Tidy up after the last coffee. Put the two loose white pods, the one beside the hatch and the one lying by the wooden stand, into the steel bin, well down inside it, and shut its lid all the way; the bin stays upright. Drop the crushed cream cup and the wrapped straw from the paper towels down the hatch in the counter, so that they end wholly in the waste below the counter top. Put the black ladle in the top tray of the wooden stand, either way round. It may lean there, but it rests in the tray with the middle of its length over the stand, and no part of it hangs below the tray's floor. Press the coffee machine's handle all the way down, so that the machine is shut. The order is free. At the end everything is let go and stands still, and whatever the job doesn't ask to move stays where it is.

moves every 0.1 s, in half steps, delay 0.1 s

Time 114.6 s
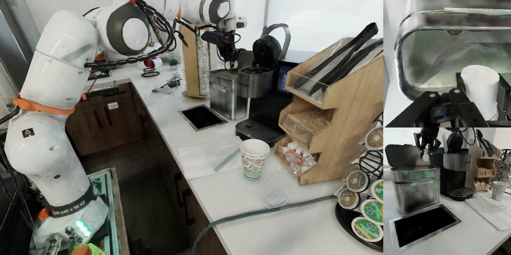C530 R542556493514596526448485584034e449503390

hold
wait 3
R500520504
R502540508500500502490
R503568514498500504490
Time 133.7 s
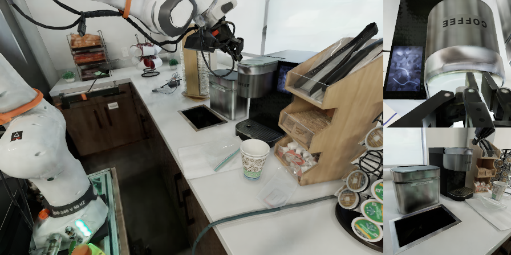C530 R538534429555575536446500584017e403472348

R424462462489504516540
R437472467489504514540
R449478472489506514532
R461480476492506510523
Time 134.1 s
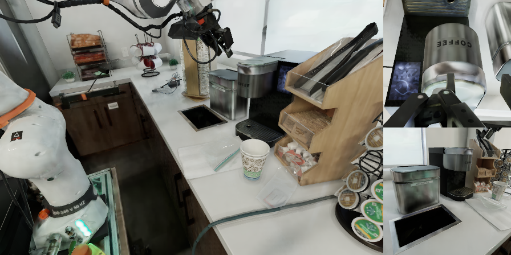C530 R526530424548581533444499583055e393473343

R471480481492506508513
R485482485494506504500
R489482487494508504514
R491482488496508504515
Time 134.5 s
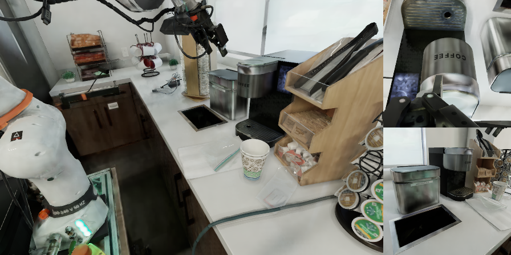C530 R520529421544584531444499583075e389473341

R491480488494508504512
R493478488494508502500
R493478488494508502500
R495478488496508502500
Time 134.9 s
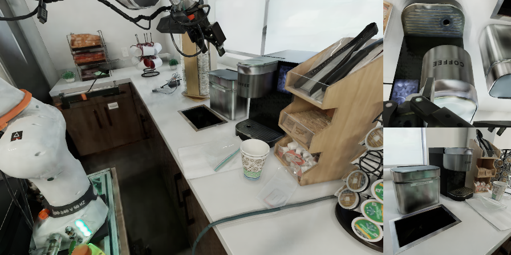C530 R517529420541586530444498583088e388473340

R500478490496508500500
R506480492496508500500
R508482494496508498500
R510482494496508498500
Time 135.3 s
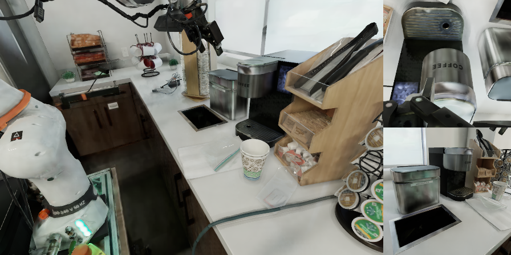C530 R516529420541587529444498583088e387474340

R510482494496508498500
R510482496498506498500
R508484498
R506490500
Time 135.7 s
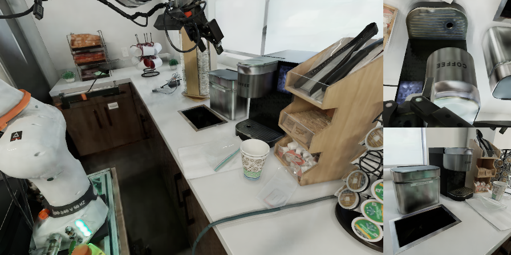C530 R516528419542587527447500585088e387474340

R504496502
R504500502
R504502502
R504502502
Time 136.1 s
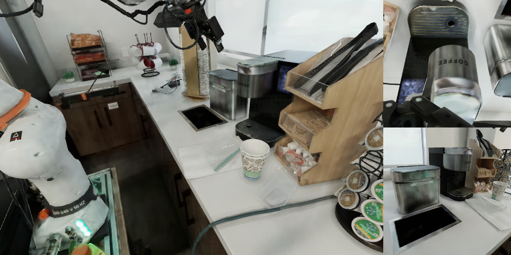C530 R516526419543587526447500585088e387474340

R504502502
R504502502
R504502502
R502502502
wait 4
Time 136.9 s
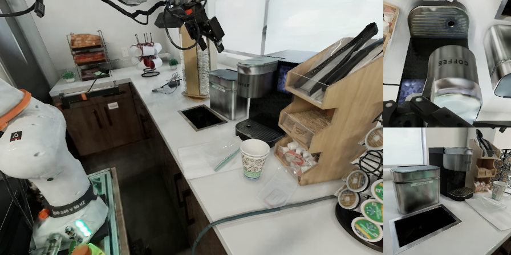C530 R517527419542587526447500585088e387474340

hold
hold
hold
hold
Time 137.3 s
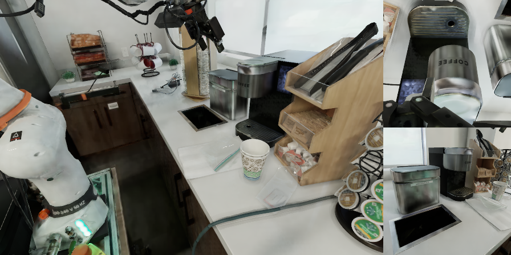C530 R517527419542587526447500585088e387474340

hold
hold
hold
hold
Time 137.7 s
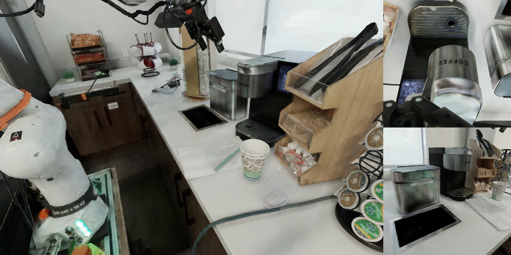C530 R517527419542587526447500585088e387474340

hold
hold
hold
hold
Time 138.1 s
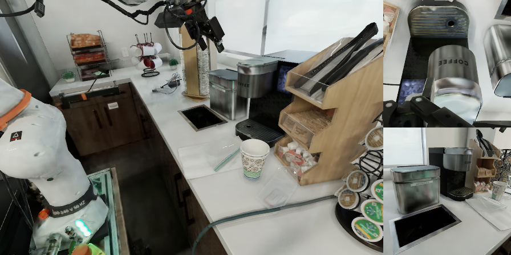C530 R517527419542587526447500585088e387474340

done
